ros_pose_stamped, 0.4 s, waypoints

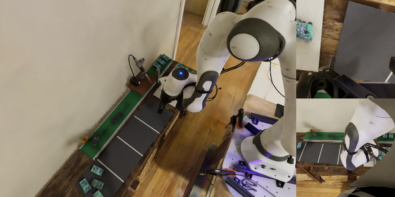R 502 -28 78, 18 4 -98, -15 99 1, 88. Camera 311 430 993, 27 -43 -86, -85 -53 0
pose: {position: {x: 0.5023, y: -0.0282, z: 0.0781}, orientation: {x: -0.073, y: 0.993, z: 0.011, w: 0.091}}
gripper: {position: 0.0880}

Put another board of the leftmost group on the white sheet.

pose: {position: {x: 0.5421, y: 0.1365, z: 0.0794}, orientation: {x: -0.243, y: 0.966, z: 0.009, w: 0.091}}
